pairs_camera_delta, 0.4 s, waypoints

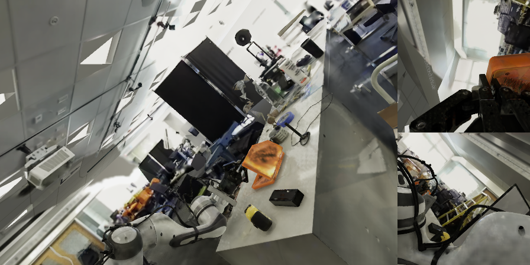R 197 117 951, 46 -85 -26, 86 50 -14, 8. Camera 442, -75 -65 -8

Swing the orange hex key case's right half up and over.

position x=+1 y=-2 z=+1 rotation rx=+0.2 ry=-0.2 rz=+0.2 grip=+1
